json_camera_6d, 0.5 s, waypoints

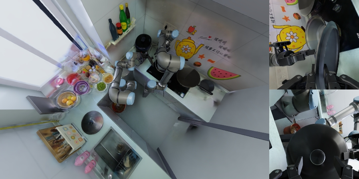R 279 -459 1023, -65 71 28, -43 -3 -90, 70. L 175 -423 978, 77 -19 61, -49 43 76, 19. Camera 1220, -2 -25 -97
{"right": {"position": [0.279, -0.459, 1.023], "rotation": [0.631, 0.704, -0.324, -0.426, -0.035, -0.904], "gripper": 0.070}, "left": {"position": [0.175, -0.423, 0.978], "rotation": [0.410, 0.881, -0.234, -0.494, 0.430, 0.755], "gripper": 0.019}}

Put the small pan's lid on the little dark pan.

{"right": {"position": [0.250, -0.440, 1.036], "rotation": [0.632, 0.706, -0.320, -0.419, -0.036, -0.907], "gripper": 0.063}, "left": {"position": [0.175, -0.423, 0.977], "rotation": [0.411, 0.881, -0.235, -0.493, 0.431, 0.755], "gripper": 0.000}}
